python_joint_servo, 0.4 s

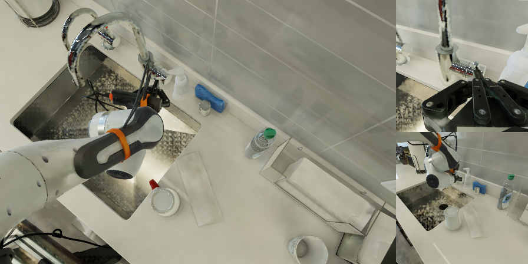R joints -2 25 5 -116 144 149 23, 729 79 107, 85 36 -38, 39 -92 0, 0. Camera 476 -257 940, 22 15 -96, 56 -83 0
arm.servo_j([-0.038, 0.433, 0.091, -2.022, 2.517, 2.593, 0.396])
arm.gripper.move(0.000)

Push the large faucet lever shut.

arm.servo_j([-0.036, 0.454, 0.092, -1.971, 2.490, 2.615, 0.427])
arm.gripper.move(0.001)
